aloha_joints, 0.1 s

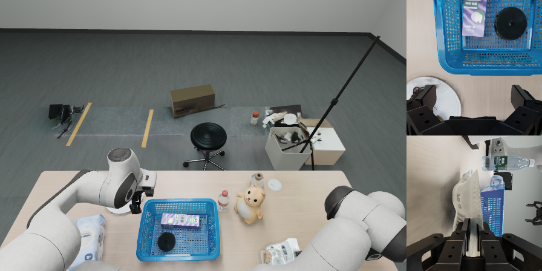R joints -39 43 -19 -120 31 79 44, 222 -424 64, -12 97 -21, -2 21 98, 9. L joints -13 -41 18 -163 14 123 33, 320 273 251, 2 0 -100, -100 -10 -2, 85. Camera -74 1 1110, 68 4 -73, 8 -100 2
[-0.229, -0.723, 0.319, -2.840, 0.245, 2.151, 0.570, 1.00, -0.689, 0.747, -0.336, -2.091, 0.549, 1.380, 0.764, 0.10]

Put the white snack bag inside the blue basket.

[-0.182, -0.735, 0.365, -2.798, 0.279, 2.092, 0.636, 1.00, -0.689, 0.735, -0.336, -2.092, 0.537, 1.344, 0.766, 0.10]
